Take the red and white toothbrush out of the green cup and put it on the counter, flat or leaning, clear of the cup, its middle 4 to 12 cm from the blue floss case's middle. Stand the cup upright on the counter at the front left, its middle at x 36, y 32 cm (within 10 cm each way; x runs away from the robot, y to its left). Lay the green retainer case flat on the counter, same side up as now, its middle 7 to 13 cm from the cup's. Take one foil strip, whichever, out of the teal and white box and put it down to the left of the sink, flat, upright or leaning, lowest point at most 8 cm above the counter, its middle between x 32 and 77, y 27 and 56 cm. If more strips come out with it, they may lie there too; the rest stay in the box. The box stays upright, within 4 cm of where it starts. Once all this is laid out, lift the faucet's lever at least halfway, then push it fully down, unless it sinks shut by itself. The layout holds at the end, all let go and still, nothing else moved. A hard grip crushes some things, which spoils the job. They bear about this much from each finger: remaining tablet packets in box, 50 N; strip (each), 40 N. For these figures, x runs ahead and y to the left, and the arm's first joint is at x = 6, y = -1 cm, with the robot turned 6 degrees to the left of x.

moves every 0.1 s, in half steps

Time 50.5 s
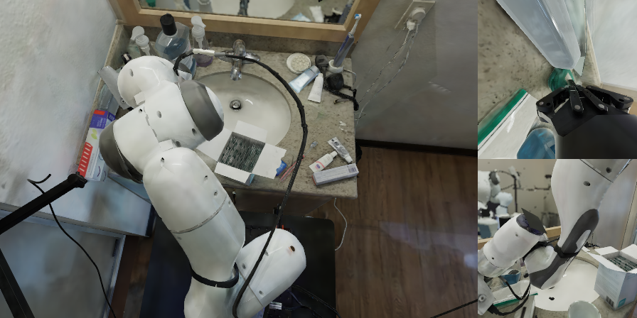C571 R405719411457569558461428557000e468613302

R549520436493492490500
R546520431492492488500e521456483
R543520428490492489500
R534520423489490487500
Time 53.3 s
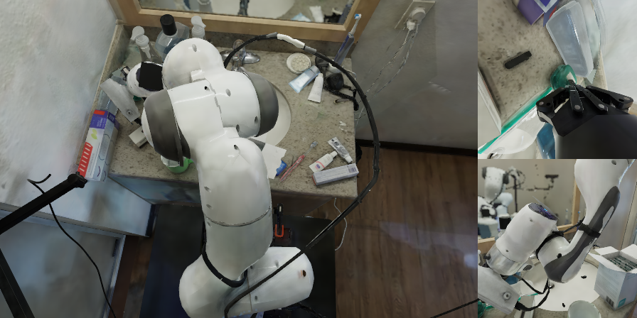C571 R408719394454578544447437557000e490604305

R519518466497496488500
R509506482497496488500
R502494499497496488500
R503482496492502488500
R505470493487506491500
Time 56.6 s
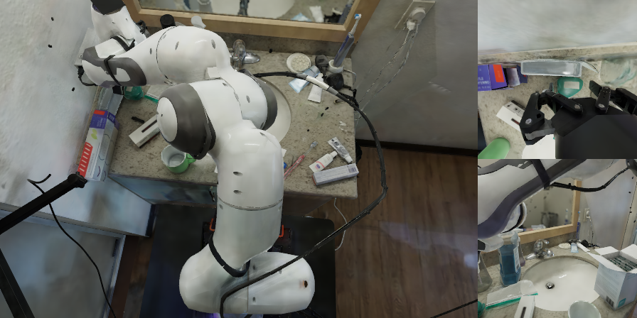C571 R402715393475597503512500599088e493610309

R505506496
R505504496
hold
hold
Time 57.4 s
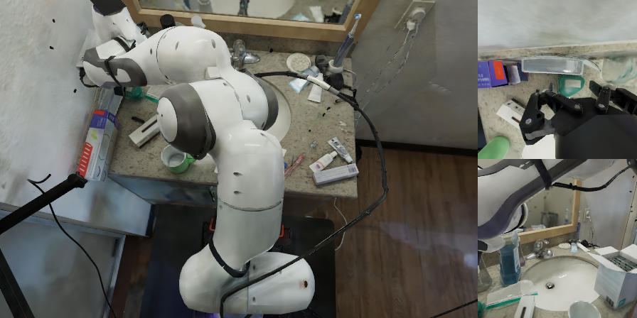C571 R403716393476597502511500599088e493609309

R496502502
R495502503
R496500502
R496500502
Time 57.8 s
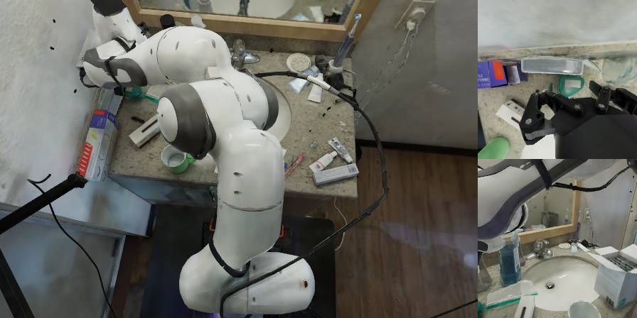C571 R403716393476597503511500599088e493609309

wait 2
R496520502
R496536502501504502500
R496536502
R495544504
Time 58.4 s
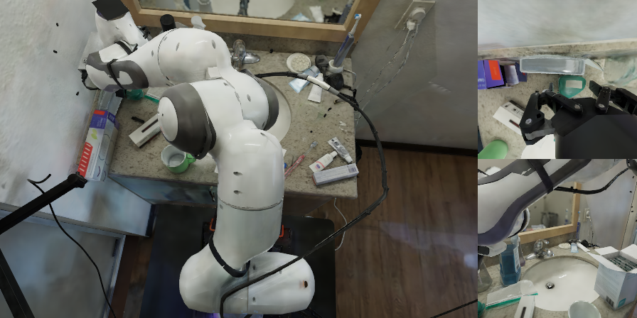C571 R403719392475597503511500599088e493610309

R494544505
R493540508
R493538508
R494534510
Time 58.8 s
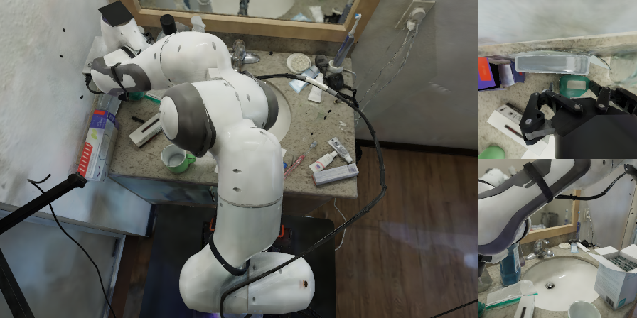C571 R403723392474596503512500599088e493612310

R492530511
R494528510
R492532511
R492532515
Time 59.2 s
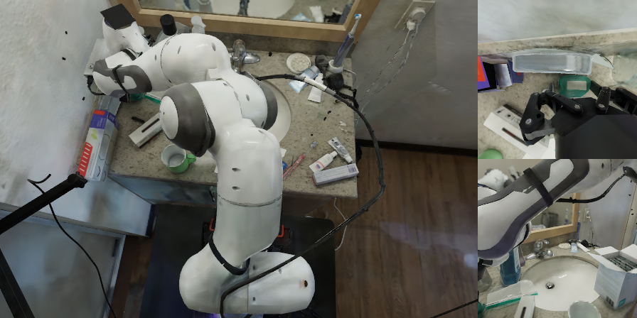C571 R403725392474596502513501599088e493613311

R493528517
R492522520
R492516520
R491512518
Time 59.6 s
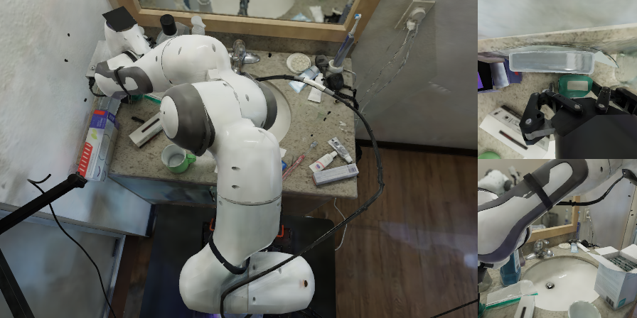C571 R404727392474596502513501599088e493614311

R491512518
R491512518
R490512516
R492510511502502499464
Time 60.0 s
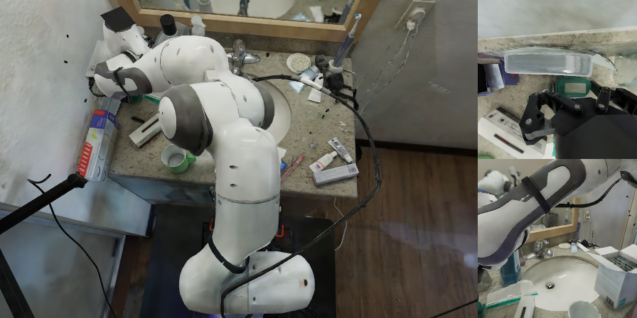C571 R403728393474597504512499599087e492615312

R496506506500502500464
R501502502500502500467
R504498500500502500477
R503498496499502498478
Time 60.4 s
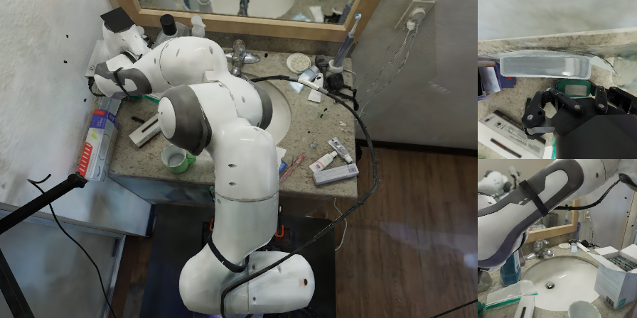C571 R402729394474597504512499599074e491617312

R503498496500502500478
R503498496
R503498496
R503498496
R503498496
R503498496
R503498496
R503498496
R503498496
R503498496
R503498496
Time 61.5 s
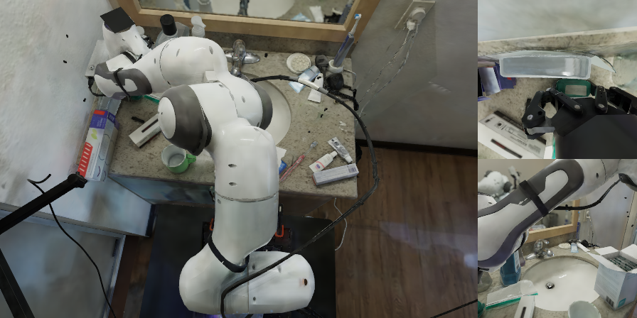C571 R402729395474597505513499599074e491616312

R503498496
R503498496
R503498496
hold
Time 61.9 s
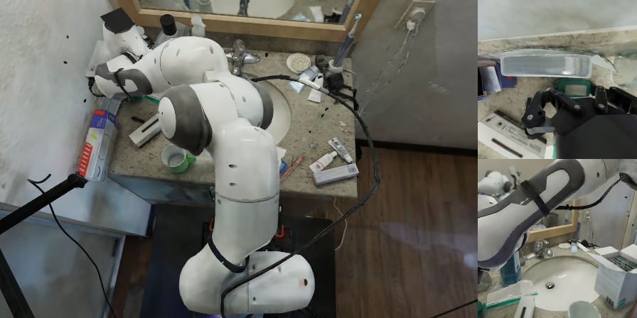C571 R402729394474597505513499599074e491616312

hold
hold
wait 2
R502474499
R504448498
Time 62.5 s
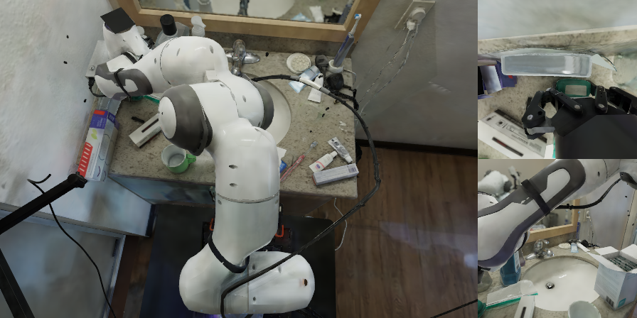C571 R403728394474597505513498599074e492615312

R516418474500498500490
R531396449497496499490
R545408424495494498490
R555426408494494496490
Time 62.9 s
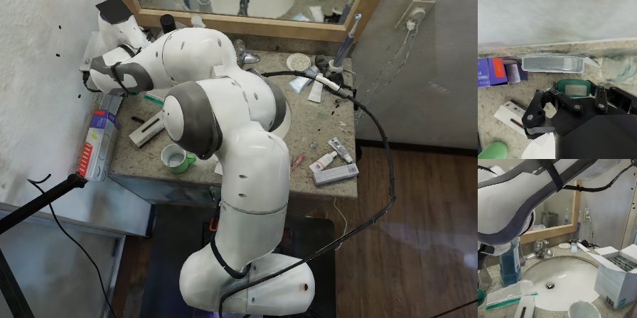C571 R405715390473596506512497599074e497606307

R560446399494492496490
R546468417496492495490
R541472420497490499490e521432443
R534470419498490501490
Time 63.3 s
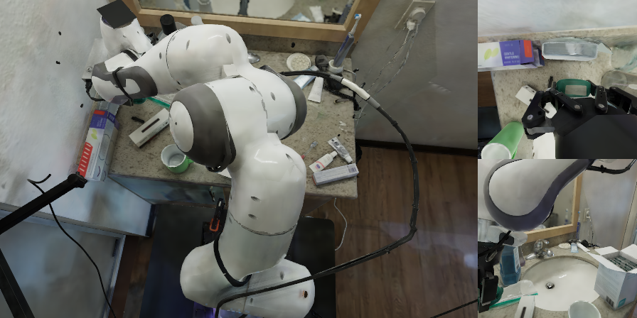C571 R412710378475597503511499599074e502595299

R533466413499488503490
R527468433501490502490
R527470431503490501490
R523474424504490503490
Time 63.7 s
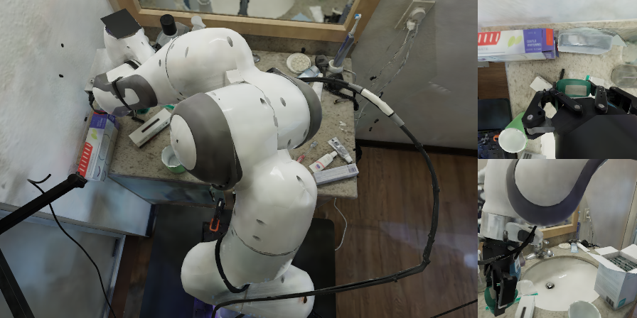C571 R417708367476597502508500600074e504587292

R520476414502488504490
R516478432504490503490
R516480432503490501490
R511482428504490503490
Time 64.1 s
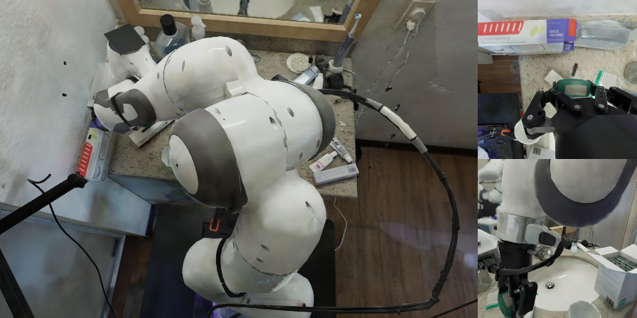C571 R420707355475597500505501600074e506582284

R509484418504488503490
R505484437505490502490
R507486437505490502490e476462427
R505486433505490502490
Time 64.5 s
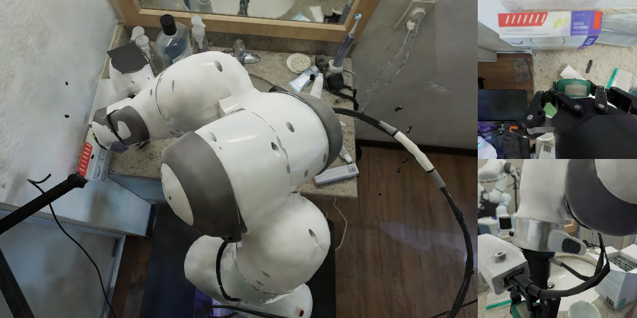C571 R422708343475597499503502600074e505577276

R505486424507488501490
R503484447509488500490
R503504452509490500490
R499522456509490500490
